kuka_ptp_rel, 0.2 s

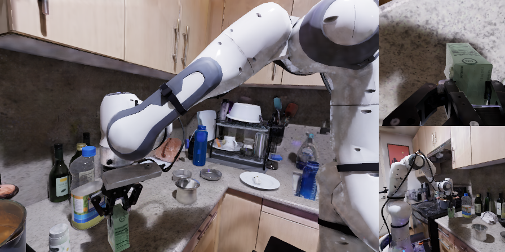R joints 21 9 2 -125 -1 134 36, 512 212 119, 0 -1 -100, 24 97 -1, 35. Camera 96 488 470, 57 -81 -16, -81 -58 7

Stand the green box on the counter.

PTP_REL {A1 -1.33, A2 -0.10, A3 -0.64, A4 -0.17, A5 0.10, A6 0.05, A7 -3.43}
GRIP(0.3)
